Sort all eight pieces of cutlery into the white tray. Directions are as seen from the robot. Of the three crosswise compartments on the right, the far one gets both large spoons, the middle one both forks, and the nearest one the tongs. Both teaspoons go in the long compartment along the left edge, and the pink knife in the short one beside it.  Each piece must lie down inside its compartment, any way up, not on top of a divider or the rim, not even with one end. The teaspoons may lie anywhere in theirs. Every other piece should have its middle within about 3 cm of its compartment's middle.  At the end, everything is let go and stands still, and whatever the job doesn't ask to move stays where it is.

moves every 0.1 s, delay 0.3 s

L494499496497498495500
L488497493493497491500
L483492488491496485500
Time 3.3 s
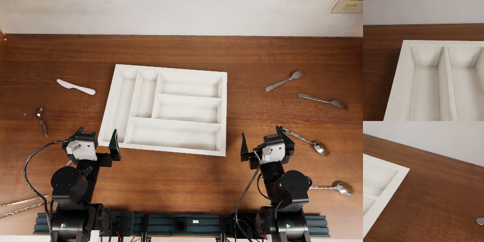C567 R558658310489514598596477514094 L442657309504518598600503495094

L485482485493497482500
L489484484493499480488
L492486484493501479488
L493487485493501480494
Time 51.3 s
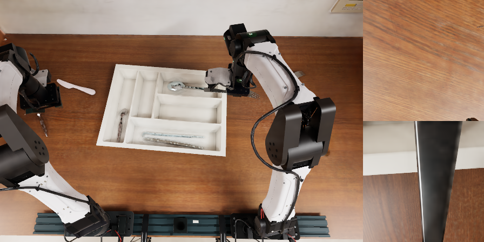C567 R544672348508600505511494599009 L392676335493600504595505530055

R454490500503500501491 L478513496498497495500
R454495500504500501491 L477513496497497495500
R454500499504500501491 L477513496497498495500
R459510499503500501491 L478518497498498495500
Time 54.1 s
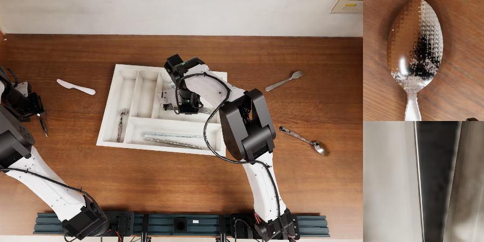C567 R510697344509600502508497600009 L370694335497600502590502544055

L502503499
hold
hold
hold
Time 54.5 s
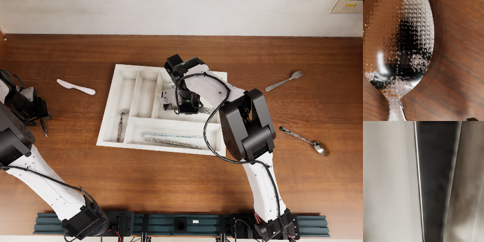C567 R510697344509600503508497600009 L373700332501600498590499543055

L499503500
L499506500
R500500500499500500514 L501506499499500500460
R500500500499500500511 L501504498499500499460
R499499500500500500508 L501503498499500499466
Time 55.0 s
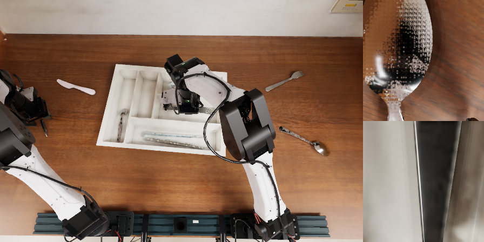C567 R510697344509600503508496600009 L373700333501600499590499543055

R498498501 L501503499499500500484
R499497501 L501503499499500500490
R499497501 L501503498499500500490
R499498502 L501503498499500500490
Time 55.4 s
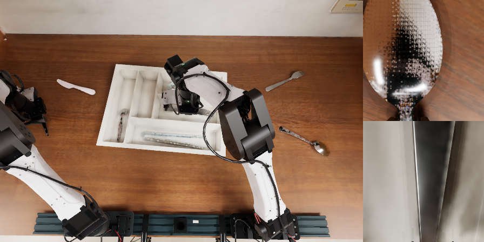C567 R510698344509600502508497600020 L373700333501600499590499543010

R495481507503500502500 L497484503502500502490
R492464511506500504500 L493465508505500504490
R492452511507500505500 L500451512505502504490
R494445507506500504500 L506437517506504505490
R504447503505501503500 L510430522508504506490
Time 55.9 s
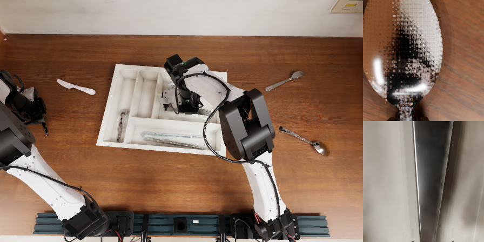C567 R510696344509600502508497600020 L373700333501600499590499543010

R511452502505502504500 L516428525509505507490
R517461499504503503500 L517435524509505507490
R527472497503504503500 L518447521508504505490
R537483492502505503500 L520457520507504504490
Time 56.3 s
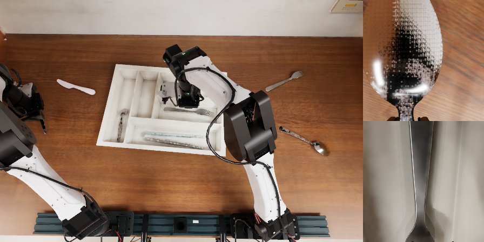C567 R510686344509600503508496600020 L376691333503600496592499540010

R544490488501505502527 L525468517506504503490
R544492487501504502527 L530475515505504502490
R541491487501503503512 L531476514505504502490
R540491487501502503500 L531479513504503501490
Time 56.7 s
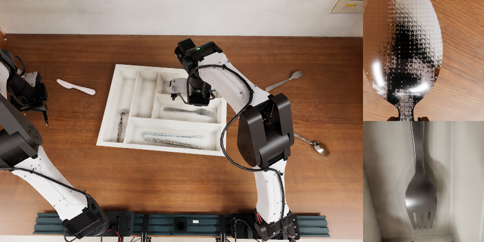C567 R519680343508600504515495599027 L384682337502600497594499533010

R539492487501502504500 L530480513504503501490
R538493487501502504500 L530479513505503501490
R537493486501502504500 L530479513505504502490
R537493486501501504500 L530478514506504502490
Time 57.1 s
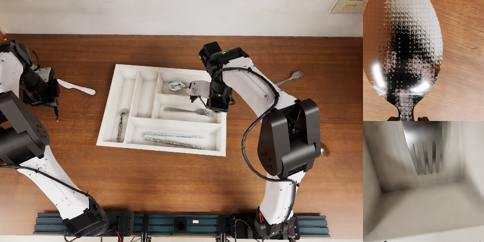C567 R534680339508600504522494597046 L393682341502600497596499527010

R537493486502501504500 L530478516506504502490
R537494486502501504500 L529478517506503501490
R536495486501501504500 L528479520506503501490
R535495486501501504500 L527479522507503501490
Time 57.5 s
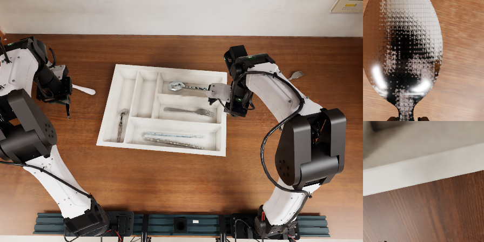C567 R548680336507600504529494596046 L403682343503600496598498521010

R535496486501501504500 L527480523507503501490
R535496486502501504500 L528483521506503501490
R535496487502500504500 L529485520505504500490
R535496486502500504500 L529486519504504500490
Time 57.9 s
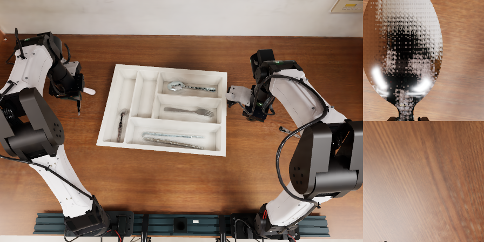C567 R562679332506600503535495593046 L412681347503600497599498515010

R535496487501500504500 L529487520504504500490
R534496487502500504500 L530489518503503500490
R534496488502500504500 L530489518503503499490
R534496489502500504500 L530489518503503499490
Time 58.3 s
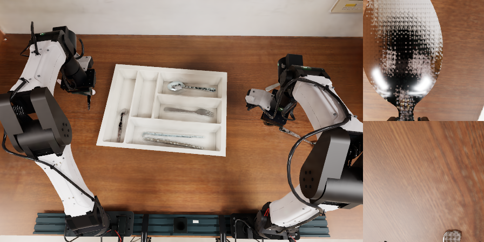C567 R576679328505600503542495591046 L421680351502600499600498508010

R535496491502500504500 L530489518504504499490
R536497493502500504500 L531489518504504499490
R536497494502500503500 L531488517503504499490
R537497496502500503500 L531488517503503499490
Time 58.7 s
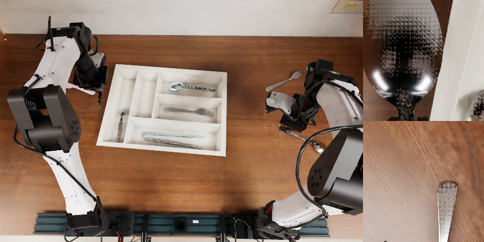C567 R590679324503600503548496588046 L430680355503600499600497502010

R535503495501500503500 L531493517504503499490
R535509495501500503500 L531497517504504499490
R529519496502500503500 L527510514502503499490
R523525498502499503500 L522519512502503499490
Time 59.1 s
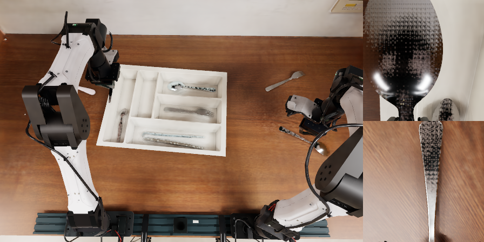C567 R604679320502600503553496585046 L440680358504600499600496496010

R512519500502498503500 L515514509
R498523495499497505500 L508514501
R491524494499496505500 L504515498499499500490
R488526491498497505500 L503516497
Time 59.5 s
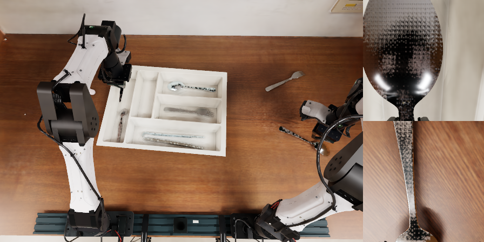C567 R615685318502600503556496583046 L447686362504600499599496490010

R487524490497497505500 L503514498
R489516493498497504500 L503509498
R491514495499498504500 L502507499499498500490
R492513496500498503500 L502506501
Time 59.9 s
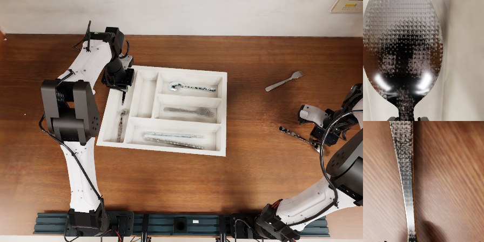C567 R615691317500600503556498583046 L448692361504600499599496490010

R491515496499497504500 L501507502
R490515495499497504500 L501506501
R491514496499497504500 L501506500
R491513496500498503500 L500507500
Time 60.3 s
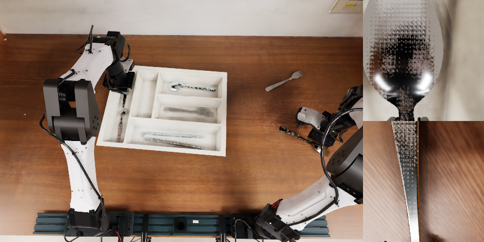C567 R615694317500600502556499583046 L448695360504600497599496490010

R491511496500498503500 L500505501
R491509495499498504500 L500502501
R492507496499498504500
R492506496500498503500
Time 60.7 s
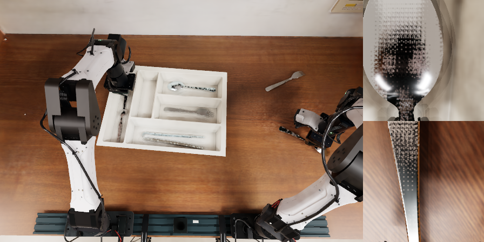C567 R615697317499600502555499583046 L448698360504600498599496490010

R492504497500498503500
R492504497500498503500
R494503498500498503500
R496502498
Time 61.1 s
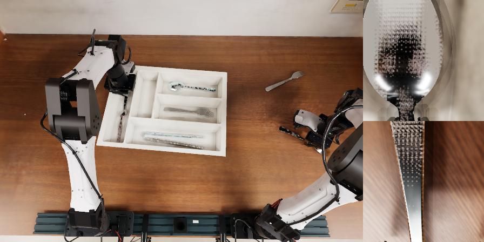C567 R615699316499600501555500583046 L448698360504600497599496490010

R497501499
R498501499
hold
hold
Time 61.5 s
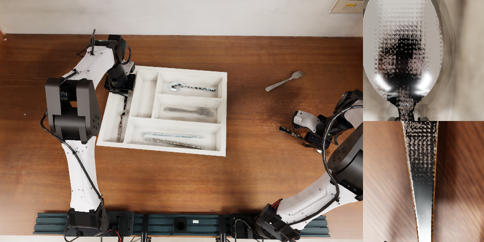C567 R613699316497600502554500584046 L448698360504600497600496491010

hold
R500505500
R500509500
R500509499500500500460 L500499501500500500514
R500505499500500500460 L500499501500500500513
R501503502501500499477 L500499501500500500510
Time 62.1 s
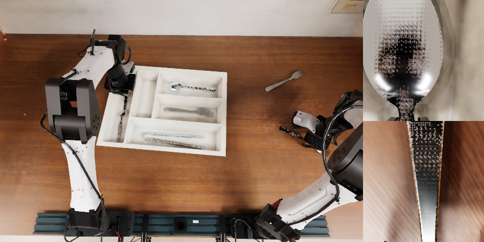C567 R613700316496600502554501584046 L448698360504600497600496492010

R500503501500500499492 L500497501
R501503501500500499493 L500497502
R501503500500500499493 L500497502
R506485507503501497493 L500481507504500500500
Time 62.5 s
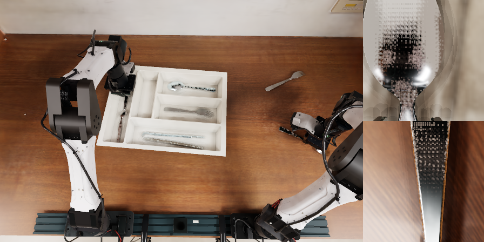C567 R613701315495600501554501584008 L448699360504600497600496492022

R510467513507500495493 L501466511507500500500
R500452516507499495493 L501453510507500500500
R491439522508497495493 L501443506506500500500
R484438527509496494493 L497445505506498500500
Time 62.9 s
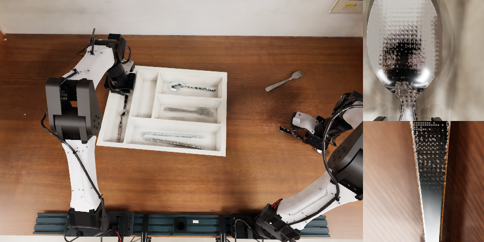C567 R612700315495600501554502584008 L448697361504600498600496492022

R479445527508497495493 L493450507507495500500
R477450523507499496493 L489456505506493500500
R486461519507501497493 L491466503505494500500
R483465521507500496493 L485478503505490500500
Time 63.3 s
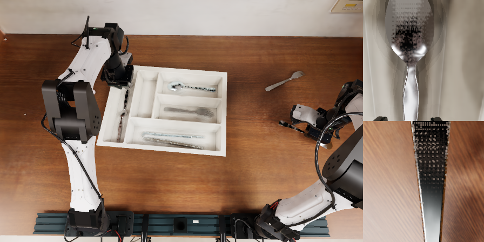C567 R607688318496600502549500587008 L448687362504600498600496493022

R477467522507499497493 L480487502503487501500
R468473525506498497493 L476489501502484501535
R466477526506498498493 L475491502502483501535
R466483524505499498493 L475491503502482501516
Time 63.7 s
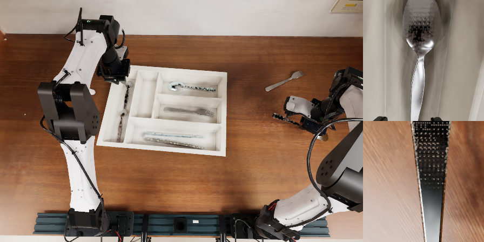C567 R600681322496600503546499589008 L446681363504600500600496499022

R465488523504499499493 L476492502502482501500
R465489524503499499493 L475494502501482501500
R465489525503499499493 L475496501500482501500
R464490524503499499493 L475498502500482501500
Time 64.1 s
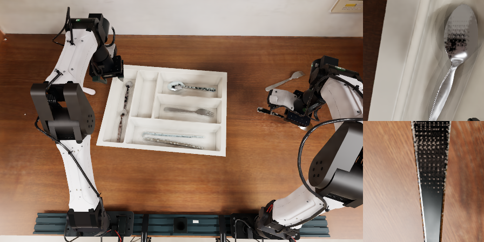C567 R587679328496600504539498592008 L439680365504600502599496516057

R464490523504499499493 L475501501500482501500
R463489523504499499493 L475502500499482501500
R464489524504499499493 L474502500499482502500
R463489524504499499493 L474501501500482502500
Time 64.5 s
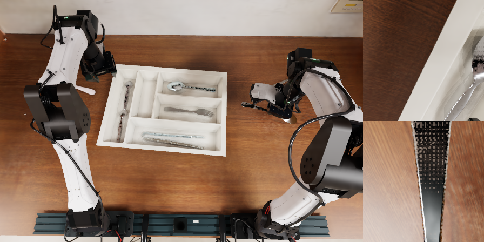C567 R574679334495600504534498594008 L433678366504600504594495532057

R463490523503499499493 L474501500500482502500
R463490522503499499493 L473501500500482502500
R463490523504499498493 L473501500499482502500
R463489523504499498493 L473501499499482502500
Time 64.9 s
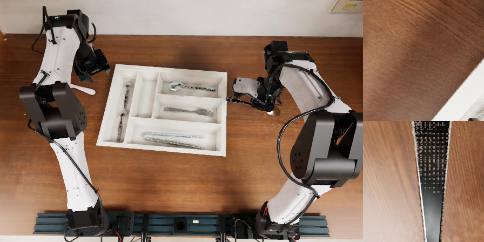C567 R561679340495600505528497596008 L426679367503600505587495548057

R463489523504499498493 L474502500499482502500
R464489523504499499493 L474501499499482501500
R464490523504498499493 L473501500500482501500
R463490523504498499493 L473502500501482502500
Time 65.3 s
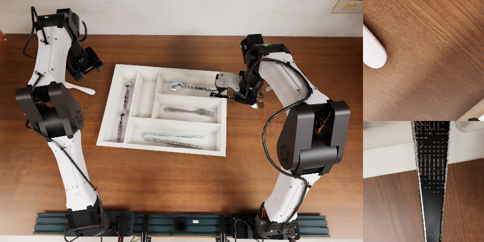C567 R548679346494600504523497597008 L419678369502600506578495563057

R462490522504498499493 L473502499501482502500
R462490522504498499493 L474501499501482502500
R462490522504498499493 L474501500502482502500
R462490522505498499493 L473501499503482502500
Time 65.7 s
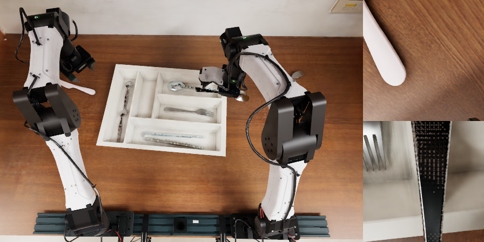C567 R536679352494600504518497598008 L412679369501600506566494575057

R462490521505498499493 L473501500503482502500
R462492521505498499493 L474509496501482501500
R462495521505498499493 L476516494499481501500
R468508519506498500493 L479529493496483500500
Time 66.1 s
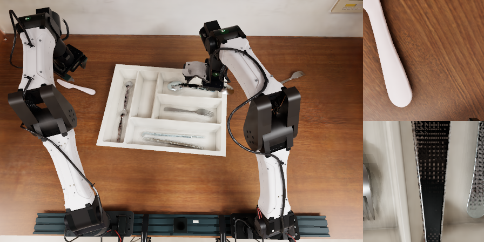C567 R523679357494600504512497599008 L406678371499599510552491585057

R474519516506498500493 L483538491494485499500
R485513510505500499493 L488534491494489499500
R495514505502501498493 L493532490493493499500
R500514503501502498493 L495526492495496500500
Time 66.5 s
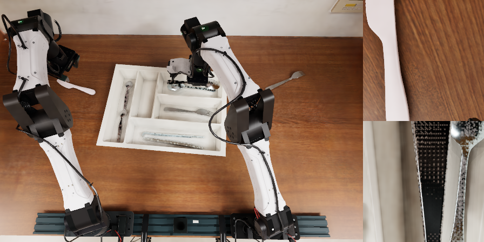C567 R512682362493600505507495600008 L400681372498599513537489592057

R503518500498502497493 L496525494495498501500
R505518498497502496493 L497525492494499500500
R504511500499502497493 L497520492495499500500
R504508502500502497493 L498518493496499501500
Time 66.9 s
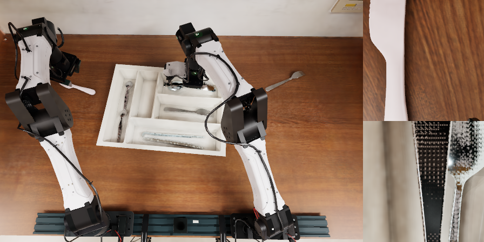C567 R509688364493600506506495600008 L398689372498599510531491595057

R504507503501502498493 L498515494497500501500
R504508503501502498493 L499515493496500501500
R505510502501503498493 L499514494496500501500
R504508502501503498493 L499516494496500501500
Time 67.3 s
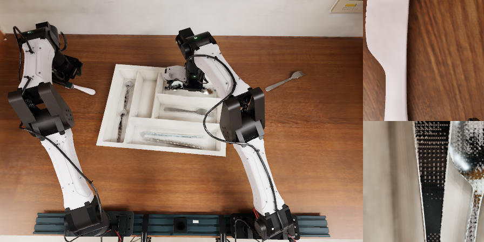C567 R510692363495600503506497600008 L398693371499600508530493595057

R505506502501503498493 L499518494496500501500
R504502504502502498493 L499517493496500501500
R504500504502502498493 L500515492495500501500
R504498504502502498493 L500513492495500501500
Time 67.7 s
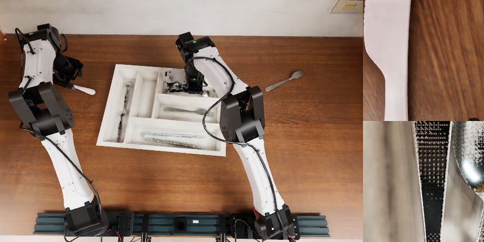C567 R510697363495600502506498600008 L398695372499600508530493595057

R504497503501502498493 L499511493496500501500
R504497503501502498493 L499509493497500501500
R503497504502502498493 L499507494497500501500
R502497505502502499493 L499507493497500501500
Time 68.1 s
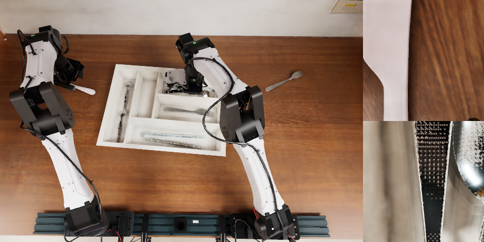C567 R510697363495600502506498600008 L398697371499600507530494595057

R502497503 L499504495
R501497502 L499504496
R499497503
R499497502
